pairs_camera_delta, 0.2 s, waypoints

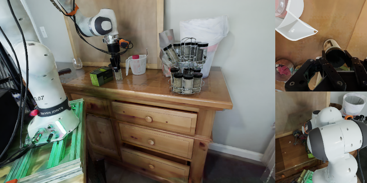R -135 -150 898, 10 88 46, -16 47 -87, 45. Camera 347, -9 -88 -46

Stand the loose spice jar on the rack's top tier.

position x=+0 y=+0 z=+0 grip=-40
